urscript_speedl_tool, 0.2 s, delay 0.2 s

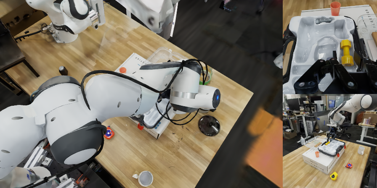R 75 808 438, -56 67 48, 67 3 74, 43. Camera 1001, 1 89 45, 100 -1 0

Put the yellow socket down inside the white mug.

speedl(in_tool([-0.011, -0.002, 0.011, 0.01, 0.00, 0.01]), a=5)
rq_move(131)
